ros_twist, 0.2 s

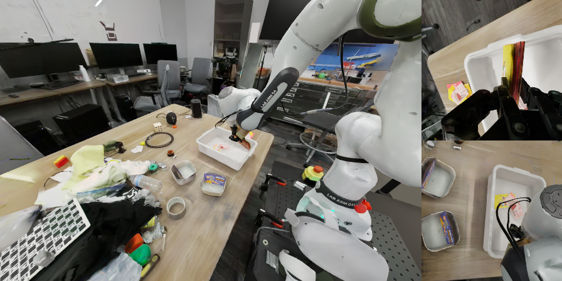R 424 -175 186, -20 -43 -88, 39 79 -47, 17. Camera 276 507 657, 37 -72 -59, -87 -48 3

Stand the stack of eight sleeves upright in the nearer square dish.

twist: {linear: {x: 0.059, y: 0.257, z: -0.002}, angular: {x: 0.55, y: -0.47, z: 0.83}}
gripper: {position: 0.000}
